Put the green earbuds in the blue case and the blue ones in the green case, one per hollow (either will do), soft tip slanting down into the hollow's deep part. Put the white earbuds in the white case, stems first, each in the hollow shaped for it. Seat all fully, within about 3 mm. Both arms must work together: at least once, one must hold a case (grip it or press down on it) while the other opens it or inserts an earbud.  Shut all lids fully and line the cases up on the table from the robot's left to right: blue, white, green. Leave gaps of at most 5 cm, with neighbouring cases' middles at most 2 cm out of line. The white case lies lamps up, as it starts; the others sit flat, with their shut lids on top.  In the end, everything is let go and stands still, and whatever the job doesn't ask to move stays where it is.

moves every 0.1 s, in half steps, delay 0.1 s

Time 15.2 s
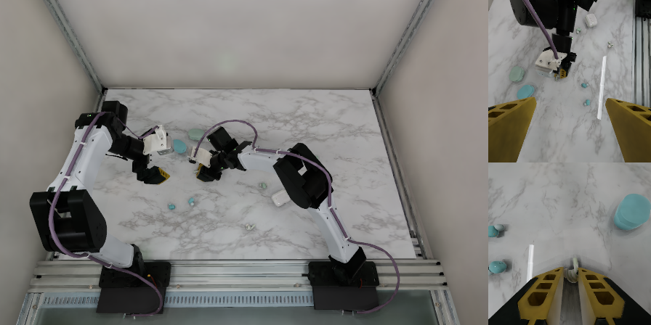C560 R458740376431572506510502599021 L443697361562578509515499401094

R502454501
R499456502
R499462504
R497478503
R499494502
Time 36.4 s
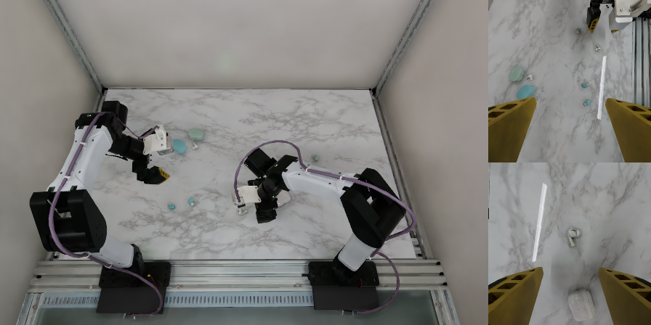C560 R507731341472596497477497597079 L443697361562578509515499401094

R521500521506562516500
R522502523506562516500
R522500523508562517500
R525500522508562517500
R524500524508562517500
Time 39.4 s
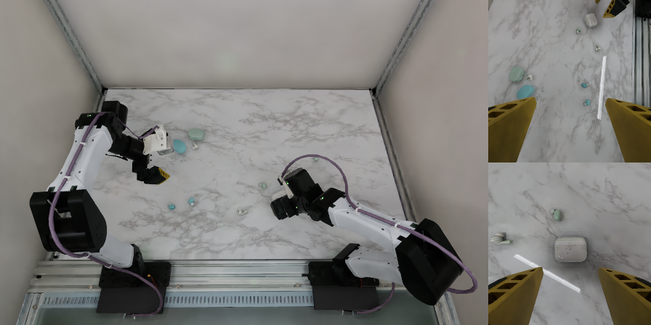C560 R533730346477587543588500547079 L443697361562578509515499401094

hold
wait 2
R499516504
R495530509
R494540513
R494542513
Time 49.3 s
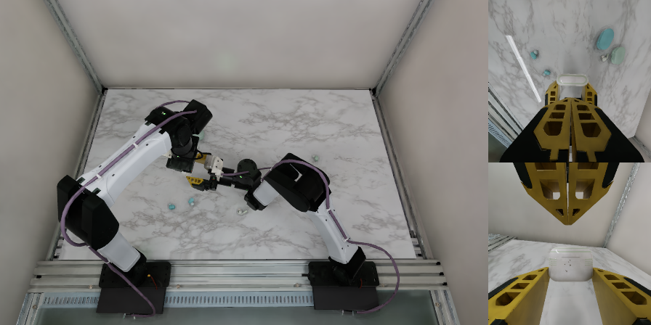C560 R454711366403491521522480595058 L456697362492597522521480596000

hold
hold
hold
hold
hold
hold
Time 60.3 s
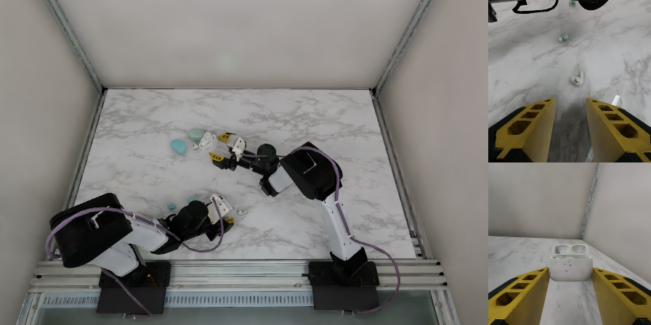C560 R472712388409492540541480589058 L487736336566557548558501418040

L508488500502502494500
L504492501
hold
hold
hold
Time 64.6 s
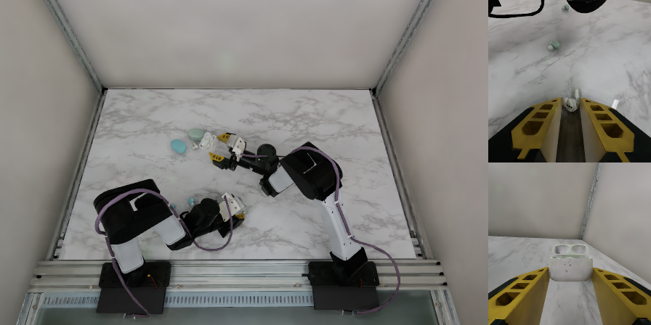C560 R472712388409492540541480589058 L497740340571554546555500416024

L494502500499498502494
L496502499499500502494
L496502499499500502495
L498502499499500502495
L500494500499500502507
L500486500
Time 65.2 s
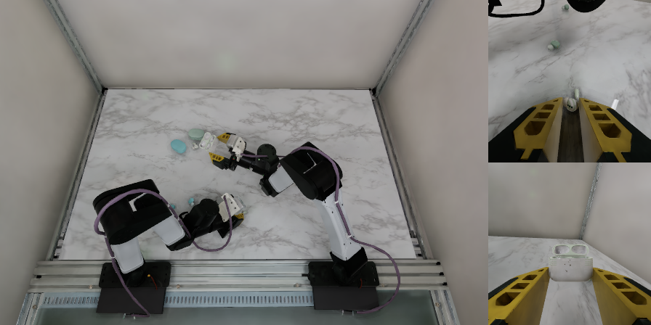C560 R472712388409492540541480589058 L497740339571554546555500416022

L502470501
L503452503
L508454507
L510468509
L512484510
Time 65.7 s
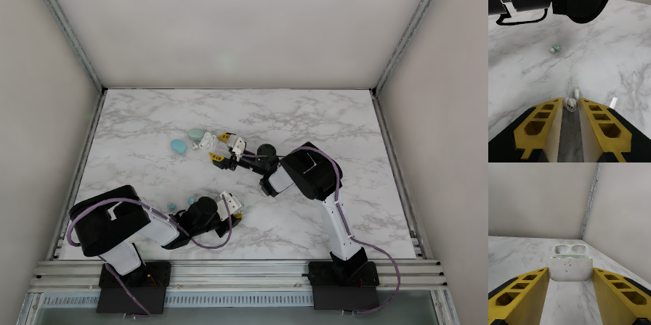C560 R472712388409492540541480589058 L495736338569556545554500416022

L516484511
L519478512504500493500
L521474514505500491500
L521474514505500491500
L518478511505500491500
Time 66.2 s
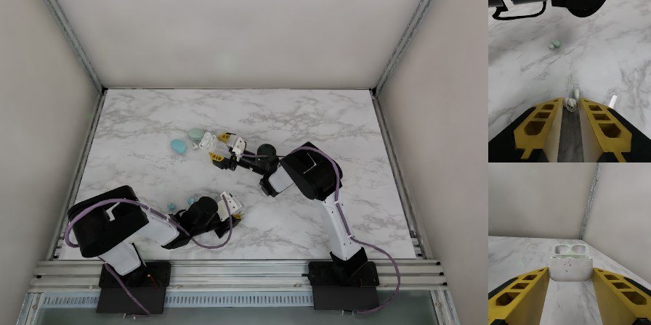C560 R472712388409492540541480589058 L495736338569558545554500416022

L513486506504500495500
L507490504
L507490504
L505492506
L503494503
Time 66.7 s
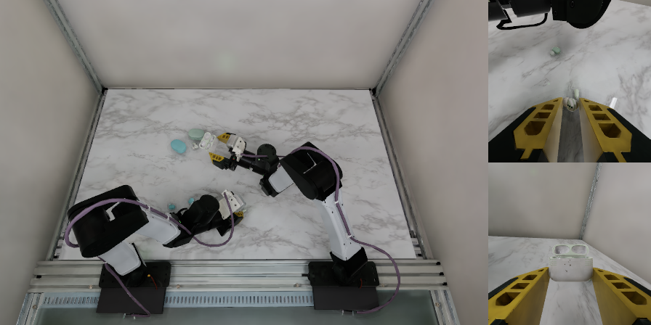C560 R472712388409492540541480589058 L496734339570556545554500416022

L501496502
hold
hold
hold
hold
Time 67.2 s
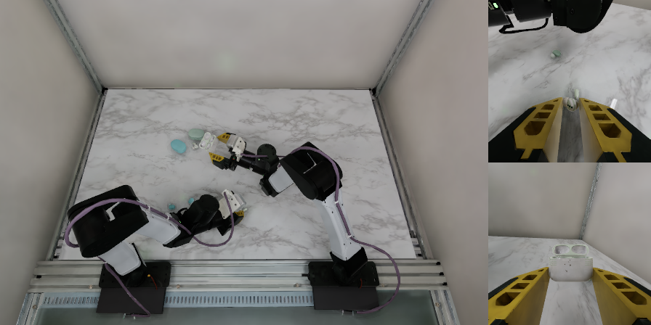C560 R472712388409492540541480589058 L497734339570555546554500416022

hold
L486492504502506507500
L472482511504512514500
L451466519507520527500
L439460518506530535500
L429470507503538547500
L421490492498544556500
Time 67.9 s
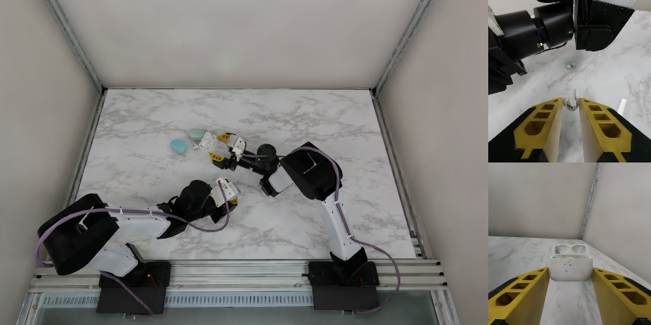C560 R472712388409492540541480589058 L491722348568554549552511415022

L439522472490538547500
L437522467488540549500
L432512470488542549500
L447502476491534537500
L444484479496534534500
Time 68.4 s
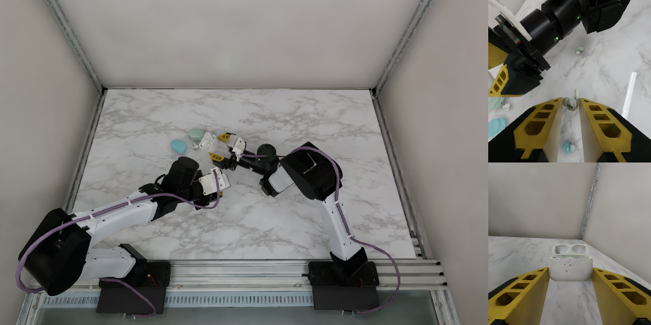C560 R472712388409492540541480589058 L479717353560569541533526409022

L436488475493538540500
L448494472491532533500
L444486479492534533500
L437490473491538539500
L448496472489532532500
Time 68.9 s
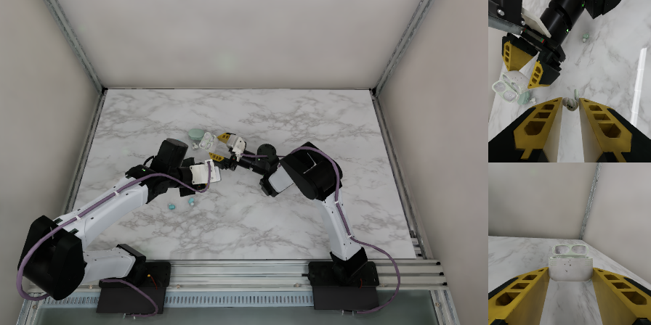C560 R472712388409492540541480589058 L470710357552577538514536408022

R485500481500494500490 L444492477488532534500
R469500464500490500490 L437500473484534539500
R472500467500492500490 L447506474484528533500
R457498448500486500490 L447502474487526532500
R446498434502482501490 L446506470484528533500
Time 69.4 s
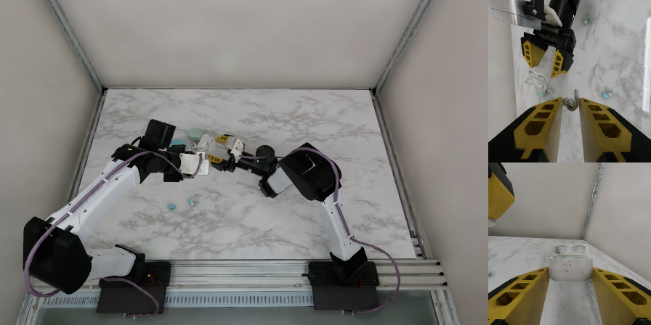C560 R470712385408493538539481590058 L461702361543583536494542409022

R446496434502482501490 L447504476484524533500
R448496435502482501490 L448502479485522529500
R454496443502486501490 L454508472484520527500
R461496449502488501490 L457512469483518524500
R470496460502490501490 L468516468482514520500
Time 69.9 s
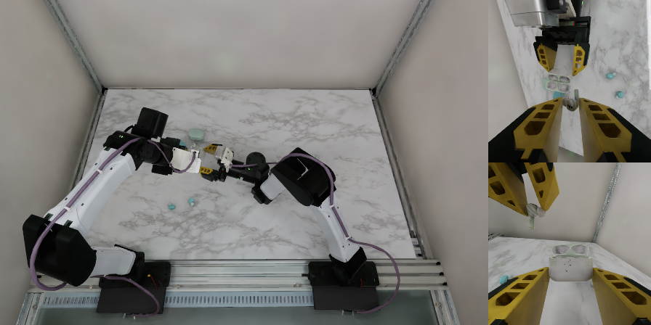C560 R462713376405493529530481593058 L455697363536587534480543412022

R475496466502492501490 L476524468482510518500
R477496470502492501490 L482530470481508515500
R477496470502492501490 L483530472482506513500
R475496470502492501490 L487530473482506511500
R478496475502494501490 L487526473485506510500
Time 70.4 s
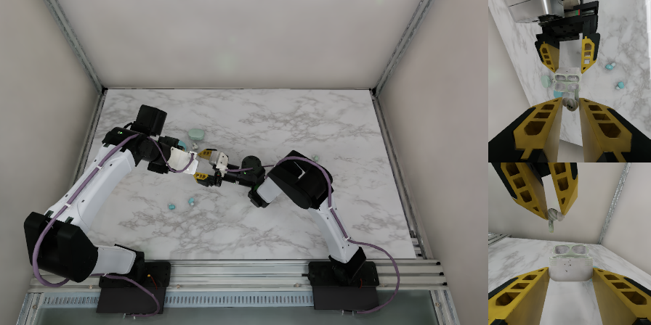C560 R458713370403493524525481595058 L451698364530590533471541413022

R480496477502494501490 L491530472483504508500
R480496477502494501490 L495534474483504508500
R480496477502494501490 L497538474484502506500
R483496480 L497538474484502506500
R484496485 L497536474484502506500
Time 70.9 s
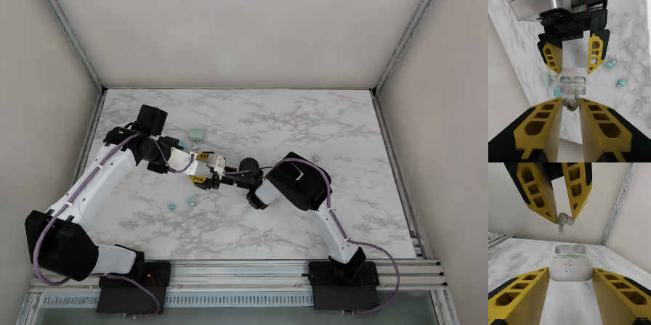C560 R456713368403493522523481595058 L451698364529590533470541414022

R487496488 L496536472482502505500
R488496490 L496536470482502505500
R488496490 L496536470482502505500
R488496490 L496536470482502505500
R488496492 L496532472482502503500
R491496495 L497522476486502504500
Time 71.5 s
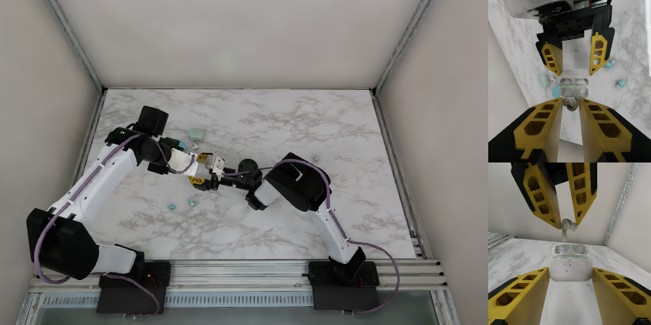C560 R455713366403493521522481596058 L451700364528591532470540413022

R496496501 L497512480491502502500
R497496503 L500506485494502500500
R499498504 L499504489
L502500494
hold
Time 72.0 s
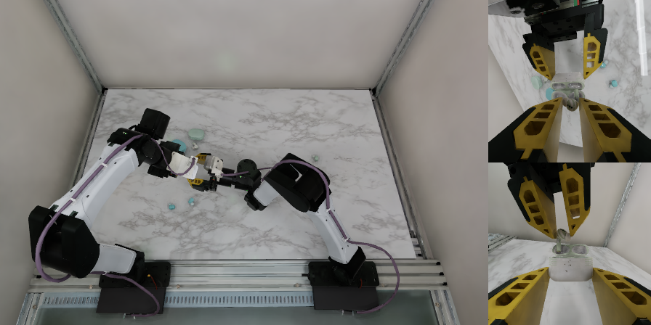C560 R454712365402492520521480596058 L450703362526593526469534411022

hold
hold
L502498501
L502498501
hold
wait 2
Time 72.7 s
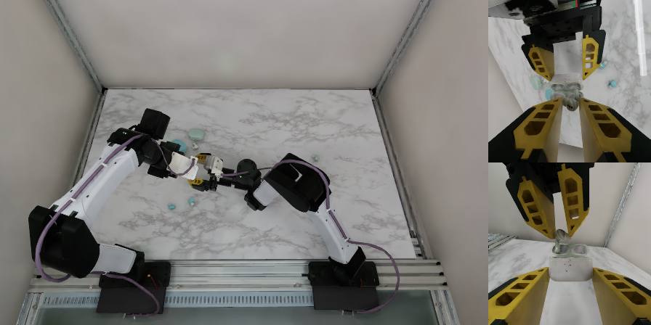C560 R454712365402492520521480596058 L450703361527593526468534411022

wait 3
L499500502498498501500
hold
L498500501496498501500
L499502502494498500500
L499500504494496500500
L501496504
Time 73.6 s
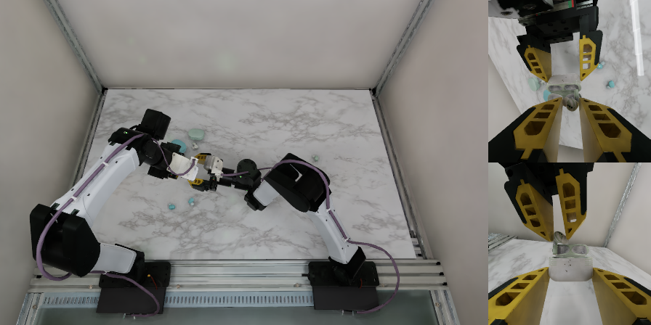C560 R454712365402492520521480596058 L450704361527593524468532411022

L500490506498496499500
L501490504
L500490506
L501496504
L503500505
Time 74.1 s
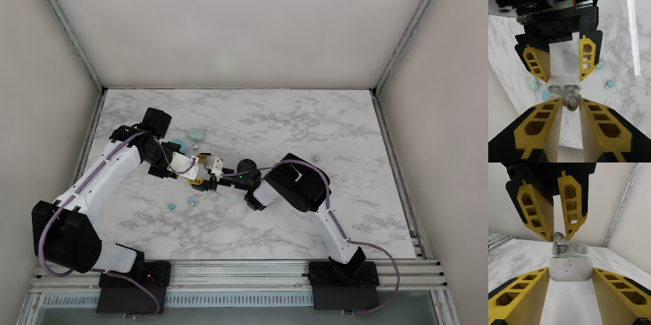C560 R454712365402492520521480596058 L450704361526594522468530410022

L503506503
L503508505
L505510506
L505514506
L505516504
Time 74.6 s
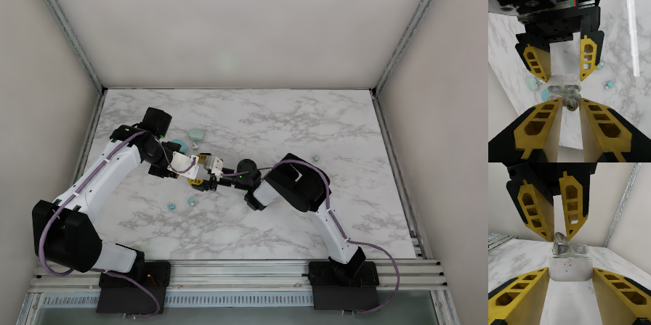C560 R454712365402492520521480596058 L450704361526594521469529409022

L508516502
L510520503
L510524503
L510526503
L512524503
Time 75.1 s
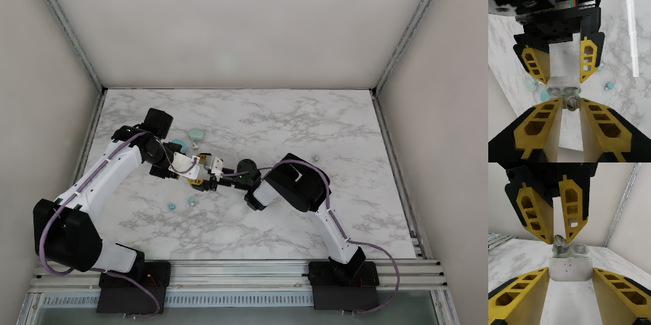C560 R454712365402492520521480596058 L451705361526594521470529409022

L509520505
L507516504
L505514506502500501514
L503516503502500501506
L503514503
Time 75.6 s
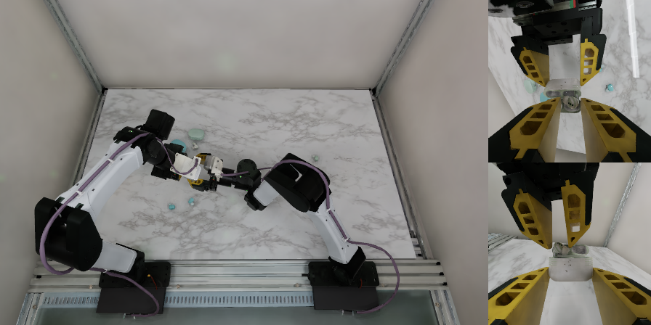C560 R454712365402492520521480596058 L452706361526594521470529409029

L503514503
L503510503
L503506503
L501504502
L496492501
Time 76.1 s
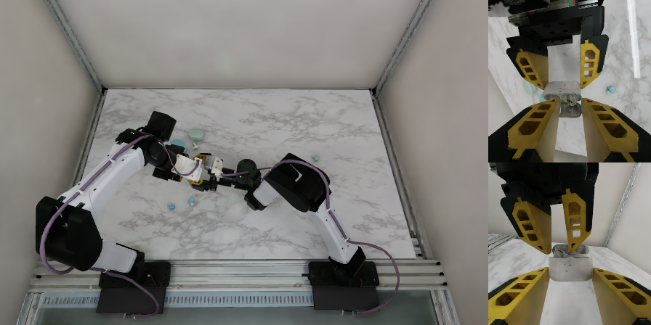C560 R454712365402492520521480596058 L452708361527594521470529409028

L490482499
L486472498
L482462499
L480454498
L476450497
L479460494
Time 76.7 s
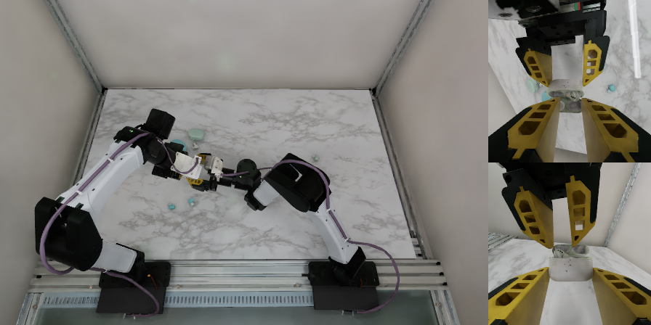C560 R454712365402492520522480596058 L452705362527594522470530409028

L484468491
L488476490
L490476493
L491476495
L493478496
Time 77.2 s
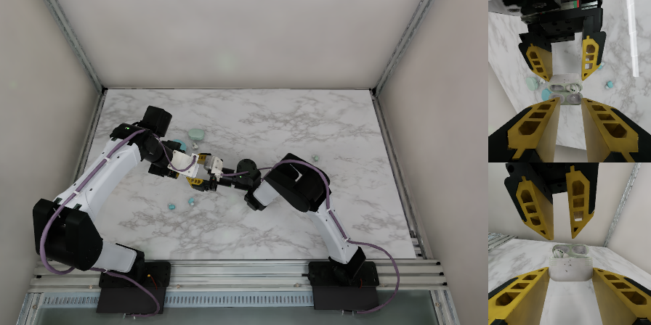C560 R454712365402492520522480596058 L450703361526594521470529409028

L497484495
L499490496
L501492498
L502496501
hold
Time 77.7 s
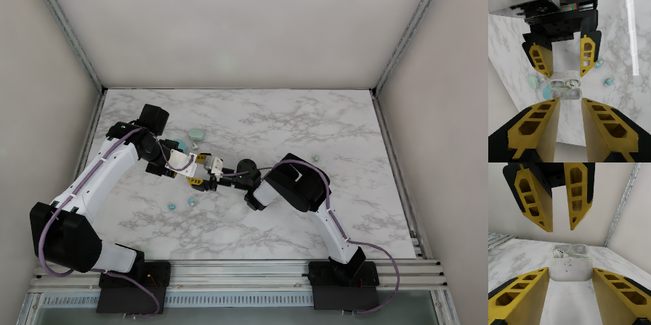C560 R454712365402492520522480596058 L449701361526594522469529409028

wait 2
R520500516500504500490
R539500532500510500490
R559500546500516500490 L503502505503494497513
R576500555500518500490 L502504509504488495513
R577494551501518502490 L503508511506484493507
R575482549503518503490 L504516516507476492500
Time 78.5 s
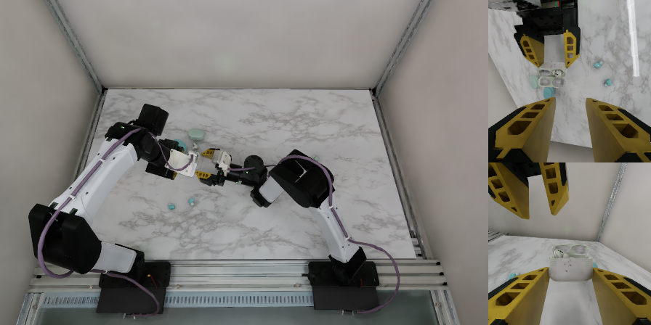C560 R462715374404495529529482594058 L450700361527594523471531409040

R575474545505518506490 L503526518507470490500
R573472542507516506490 L505530520507466490500
R575468545508518507490 L505528526510464488500
R576470547507518506490 L506526531512462489500
R575470545507516506490 L503524532514460489500
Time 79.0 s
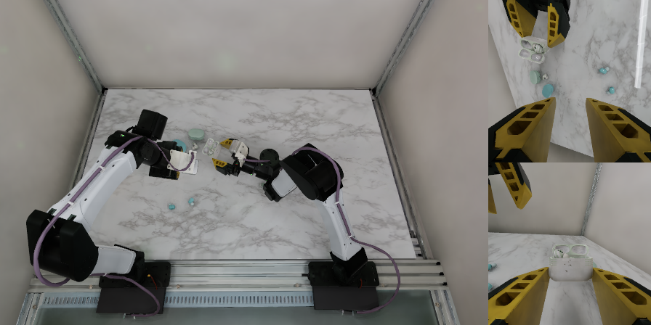C560 R475716384408496540540482590058 L450702362529591529485534407040

R575468545507516504490 L503524532514460489500
R575470543507516504490 L505522535515460490500
R572472540507516504490 L505522535515460490500
R572476540507516504490 L505520535515460490500
R574476540505516504490 L502520536516460488500
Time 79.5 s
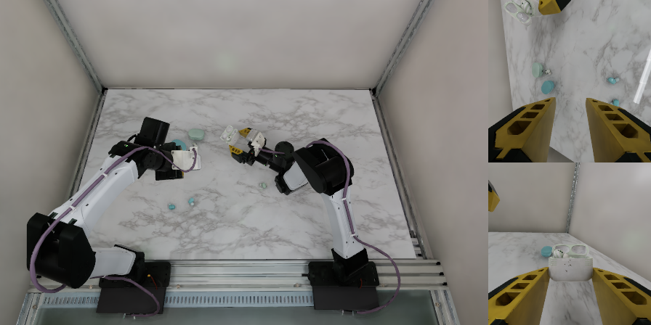C560 R491715398416495554554481582058 L451706366528587540509539408040

R571476542505514504490 L502518536518460489500
R571478543505516504490 L502518536518458489500
R570476545505516504490 L504516537518458489500
R562476543505514504490 L502514536520458489500
R563478549506514502490 L501516540520454487500
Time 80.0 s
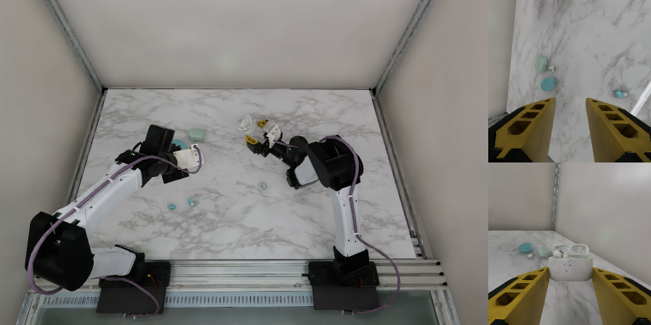C560 R506714408424494564564481574058 L452710369524583550530542415040

R564482552504514501490 L500518542521448485500
R546490536502510501490 L500512537520458489500
R539502530498508499490 L499516539520454487500
R534512527496508499490 L497522539520450487500
R530512525494506500490 L498532541519446485500
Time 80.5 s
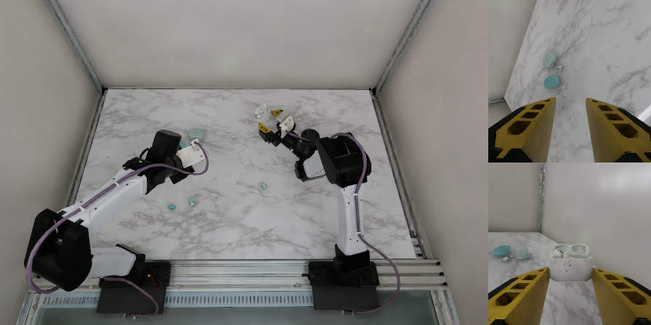C560 R517710416430490571571479567058 L453711373519577561551545427040

R531516523494506500490 L498534543520442483500
R521524514492504500490 L495532544522440483500
R508526507492502500490 L494528542524438482500
R501528502492500500490 L494526542524436482500
R501528502490500499490 L492526541526436481500
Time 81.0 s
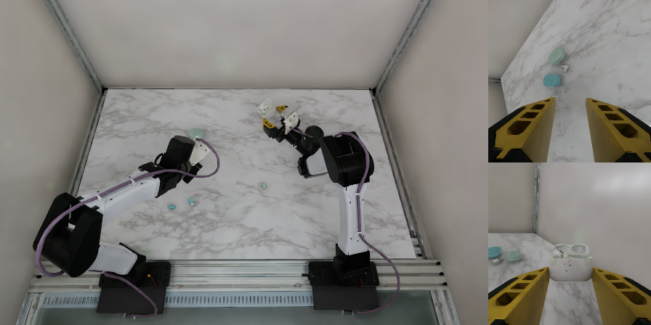C560 R521708420433489573573478564058 L455716377509572569571544445040

R501528502490500499490 L490526541526436481500
R501528502492500500490 L489520538526436481500
R502526501492500498490 L491518539528436481500
R502520501494500498490 L494510542531436480500
R502510501 L497504545533436480500
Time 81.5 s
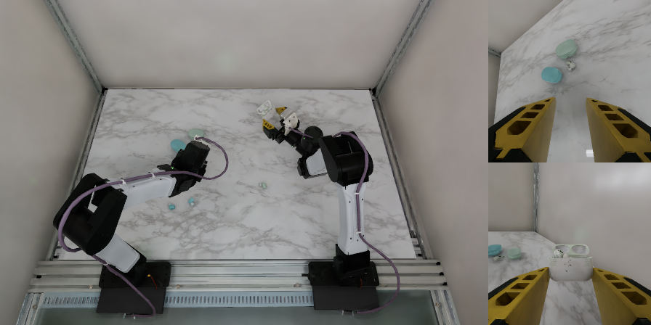C560 R521711420433491573573479565058 L455724382490567573589539476040

R501504498 L496502543533436478500
L495506540533436480500
L492510535530436482500
L491516531528436483500
L487522523525436486500
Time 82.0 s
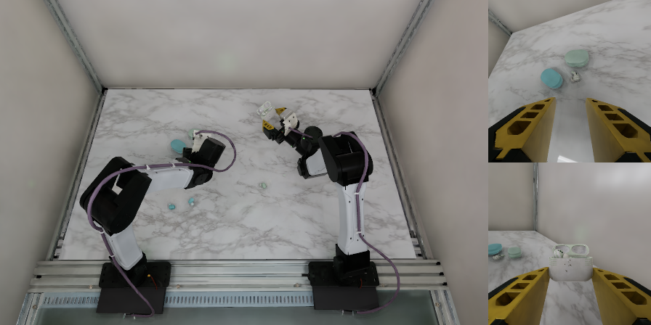C560 R521712420433492573573480565058 L457725389476561576596529507040

L485528516522438490500
L482532511521438492500
L479532506521440494500
L478532504518444495500
L478526496514456502500
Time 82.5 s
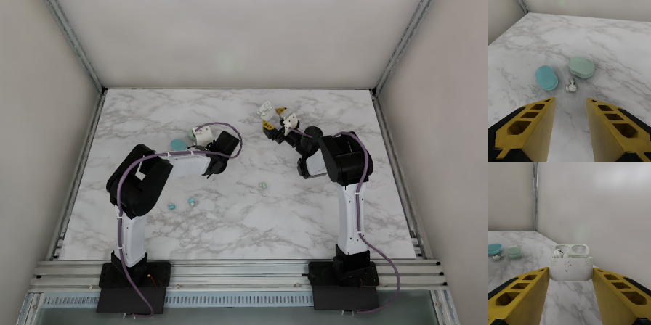C560 R521712420433492574573480565058 L459728397459558570589511544040

L477526493513462506500
L478524491510464507500
L479526494510468509500
L481526492510470509500
L479526492509470511500
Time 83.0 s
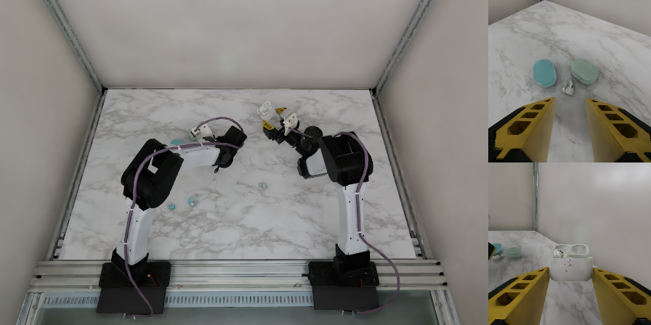C560 R521712420433492574573480565058 L459730399450559564579500562040

L479524492509474513500
L478522489506478514500
L477520485503486518500
L477518487503490520500
L478516489502494521500
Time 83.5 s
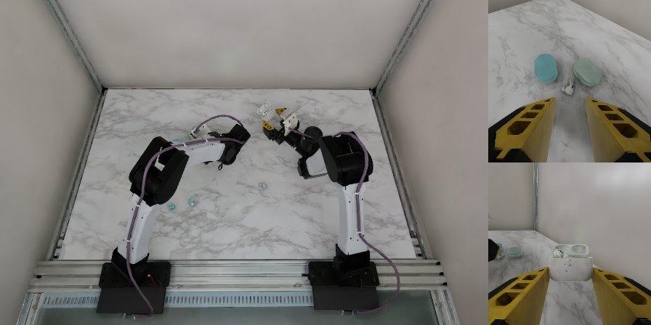C560 R521712420433492574573480565058 L459732400446560559571495570040

L482516491502496521500
L481516492502496521500
L483512493503496520500
L489502495504498514500
L496492499505500510500
